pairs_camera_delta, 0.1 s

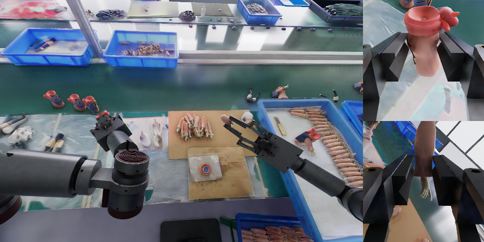R 167 8 497, -75 -54 39, 50 -84 -19, 19. L -291 4 556, -57 -21 80, 74 -56 38, 31. Camera 563, 4 -53 -85

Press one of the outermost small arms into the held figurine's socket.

R: position x=-1 y=-4 z=-8 rotation rx=+6.8 ry=-1.9 rz=-6.1 grip=-19 | L: position x=+0 y=+0 z=+0 rotation rx=+0.0 ry=+0.1 rz=-0.1 grip=-31
